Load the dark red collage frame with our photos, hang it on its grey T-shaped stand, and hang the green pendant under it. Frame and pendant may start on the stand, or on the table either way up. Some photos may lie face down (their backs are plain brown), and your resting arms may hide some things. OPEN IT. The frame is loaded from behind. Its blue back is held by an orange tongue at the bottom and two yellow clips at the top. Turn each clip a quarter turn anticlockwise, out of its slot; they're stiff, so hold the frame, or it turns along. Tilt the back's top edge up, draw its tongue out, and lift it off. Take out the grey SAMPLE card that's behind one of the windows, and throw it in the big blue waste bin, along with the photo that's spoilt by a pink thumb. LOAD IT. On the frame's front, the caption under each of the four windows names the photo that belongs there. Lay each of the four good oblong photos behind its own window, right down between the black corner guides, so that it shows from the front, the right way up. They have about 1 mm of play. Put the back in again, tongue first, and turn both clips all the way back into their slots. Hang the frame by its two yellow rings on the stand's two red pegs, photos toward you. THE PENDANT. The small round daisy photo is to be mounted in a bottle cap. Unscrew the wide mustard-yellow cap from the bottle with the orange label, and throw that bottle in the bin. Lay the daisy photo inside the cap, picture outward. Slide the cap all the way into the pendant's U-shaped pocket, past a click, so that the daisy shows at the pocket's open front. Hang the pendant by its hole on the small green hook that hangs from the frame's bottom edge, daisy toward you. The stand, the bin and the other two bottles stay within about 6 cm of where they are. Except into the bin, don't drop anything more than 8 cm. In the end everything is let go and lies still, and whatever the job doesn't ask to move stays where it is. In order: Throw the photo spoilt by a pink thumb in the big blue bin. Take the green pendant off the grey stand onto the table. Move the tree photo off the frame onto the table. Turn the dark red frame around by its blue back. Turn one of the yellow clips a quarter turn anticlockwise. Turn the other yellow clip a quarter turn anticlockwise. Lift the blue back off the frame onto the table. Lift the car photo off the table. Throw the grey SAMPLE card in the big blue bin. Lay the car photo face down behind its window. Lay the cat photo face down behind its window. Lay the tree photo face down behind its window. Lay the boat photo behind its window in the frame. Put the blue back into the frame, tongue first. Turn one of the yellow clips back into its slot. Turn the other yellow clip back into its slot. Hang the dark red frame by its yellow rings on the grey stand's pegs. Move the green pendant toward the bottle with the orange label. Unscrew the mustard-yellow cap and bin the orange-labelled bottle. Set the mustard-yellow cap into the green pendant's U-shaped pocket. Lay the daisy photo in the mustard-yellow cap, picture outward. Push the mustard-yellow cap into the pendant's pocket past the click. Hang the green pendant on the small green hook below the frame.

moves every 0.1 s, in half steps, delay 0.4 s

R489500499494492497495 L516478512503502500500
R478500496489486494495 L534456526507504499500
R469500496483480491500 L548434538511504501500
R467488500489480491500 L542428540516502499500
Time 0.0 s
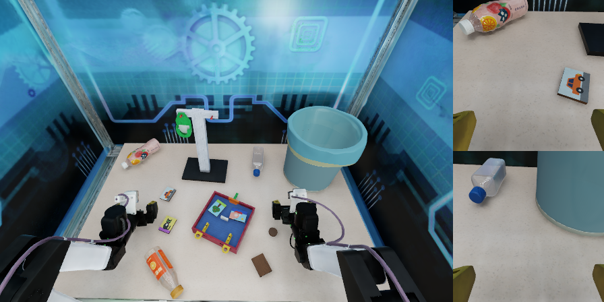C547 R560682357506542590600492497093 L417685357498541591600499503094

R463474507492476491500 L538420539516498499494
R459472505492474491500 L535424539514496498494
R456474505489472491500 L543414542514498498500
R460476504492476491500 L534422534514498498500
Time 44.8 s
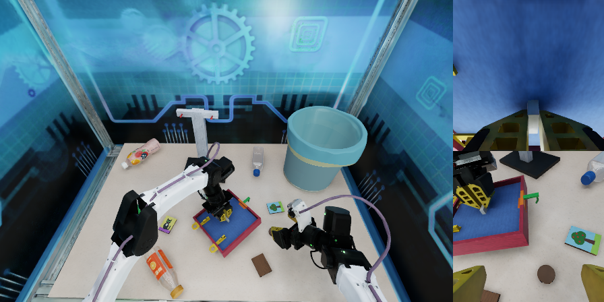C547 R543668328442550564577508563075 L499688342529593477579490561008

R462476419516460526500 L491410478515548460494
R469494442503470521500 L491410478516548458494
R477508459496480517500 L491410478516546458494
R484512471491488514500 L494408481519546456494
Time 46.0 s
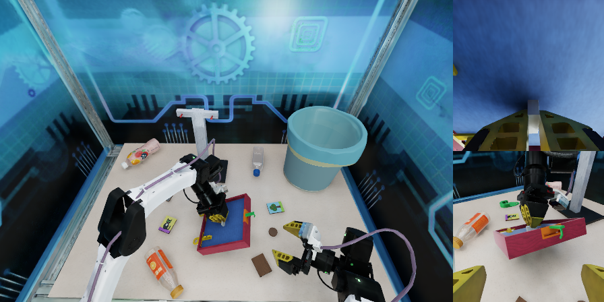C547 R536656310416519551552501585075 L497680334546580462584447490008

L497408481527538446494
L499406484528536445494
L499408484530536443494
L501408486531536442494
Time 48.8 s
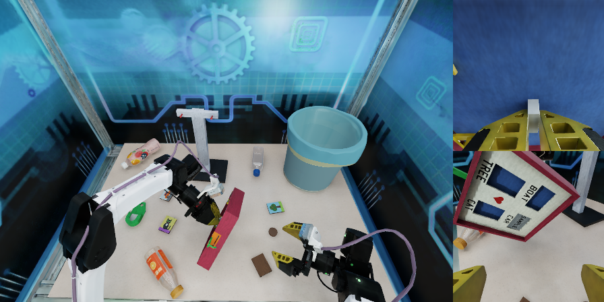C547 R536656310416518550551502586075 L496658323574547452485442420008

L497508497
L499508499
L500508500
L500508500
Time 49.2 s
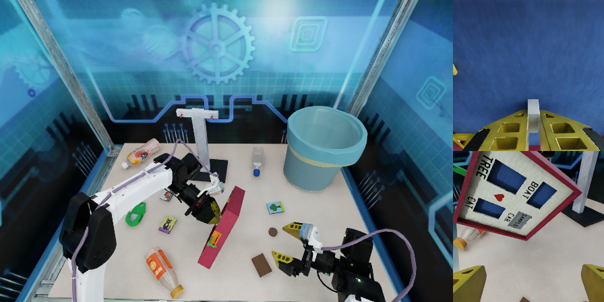C547 R536656310416518550551502586075 L496657324574547453484443419008

L500508500
L500506500
R507508505489512494495 L500506503511502515494
R514516509478520490495 L501506504521506527494
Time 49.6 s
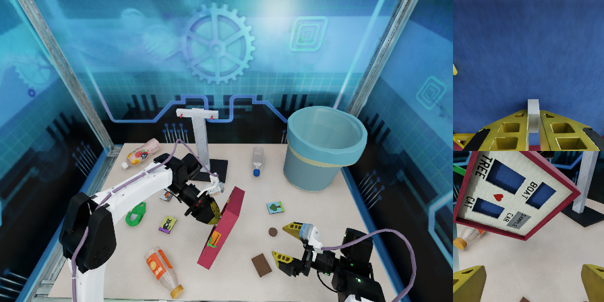C547 R536656310416518550551502586075 L496657323574547452485442420008

R518524514464528487491 L500506508532508536494
R518532511454532488494 L500512508536508543494
R518540511450536489491 L498528507536508549494
R518546511447538489494 L495536510537508550494
R521548514445538487490 L495544518537508550494
R523546517445540487493 L492554524538506552494
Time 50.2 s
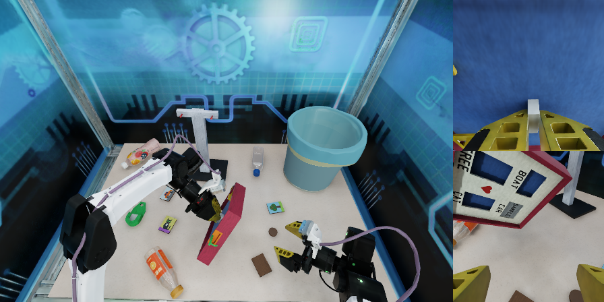C547 R539657313423529557561504579065 L496654325568559457486453413008

R526546520447542486490 L487562530540506553494
R530552521445542487493 L484564533540506553494
R531554523447544486489 L481564536541508554494
R536552524448544485493 L477564540541508554494
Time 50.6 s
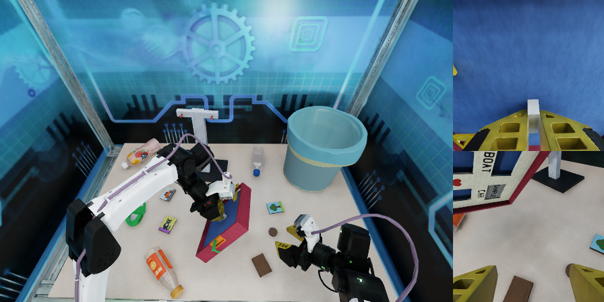C547 R541660315435546561572513568053 L498655326554577466487468406008

R536550524450542483489 L471564540541508557494
R537548526453542483492 L468564539539508559494
R538550525453542483488 L465566539538510560494
R537550520454542482492 L464568538537510561494
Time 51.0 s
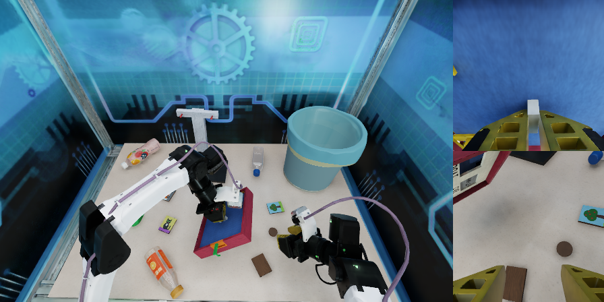C547 R543665318448562558583520553041 L498661327537590476487480403008

R536546519454542482491 L466576534535512563494
R535546517453540481495 L470582530534514564494
R530542513456538481500 L483588523530518560494
R524538505458536484500 L491588519526518552494
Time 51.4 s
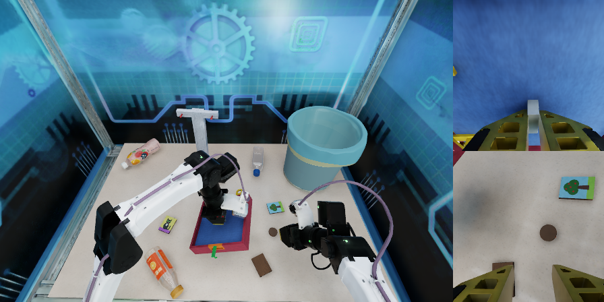C547 R548672324463578550592523533027 L496668330515598488485490402008

R520532498464532484500 L493576517523516544494
R513532499461532484500 L486560521521510532494
R508532500456534484500 L483548523520506522494
R506528495463528485500 L482532527519504518494
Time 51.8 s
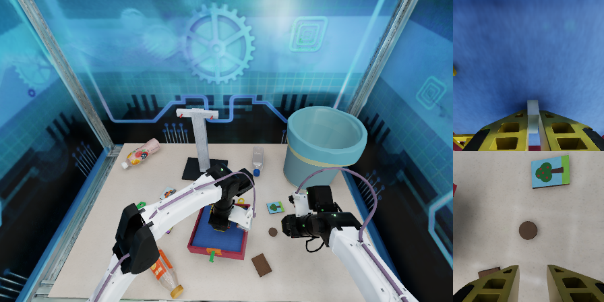C547 R552677330478590537598519511020 L496683330489599496477494403008

R505526490463528485500 L483538526519502515494
R504522486464526487500 L486538526518502514494
R501522489463526485500 L487544525518502514494
R502524482470520487500 L487534525518502514494
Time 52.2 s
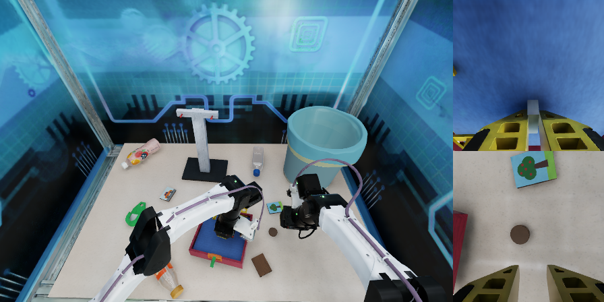C547 R552679334486595528599515498020 L496689329481598498474493404008

R504522475470518487500 L489528526519502512494
R503520473470518487500 L486526523516502512494
R500520482467518487500 L485524522516502512494
R497520481467518487500 L486522521515502514494
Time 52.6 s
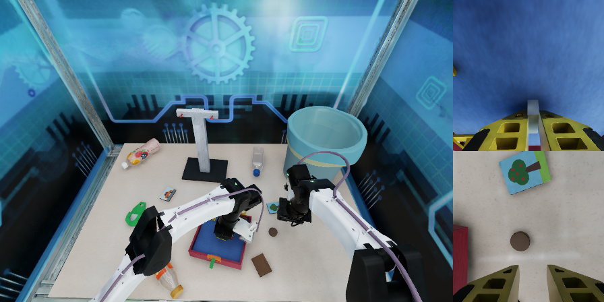C547 R551679338491598518598511486020 L496692329480598498474493404008

R500520479468516486500 L486520521515502514494
R504518469472512487500 L488516519514500512494
R507518466476508489500 L489516518512500511494
R510516464481506491500 L489512512508500509494
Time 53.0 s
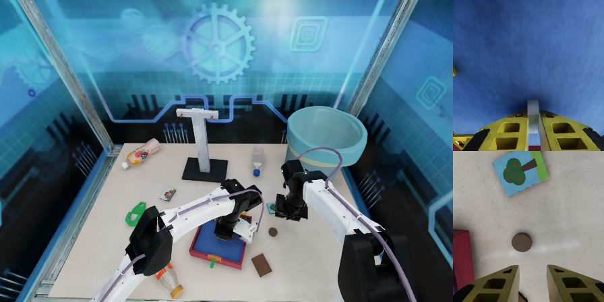C547 R550680339494599511597508479020 L496693330480598500473494404008

R509516468482504489500 L494508508505500506494
R507518469483504491500 L497502503
R509516471483504491500
R507514475485502492500
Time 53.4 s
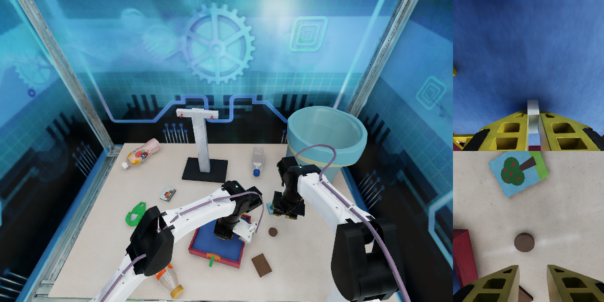C547 R549680340496600505597505474020 L495695332476597505472498404008

R505512482489502494500
R503506489494500497500
R500502494
hold
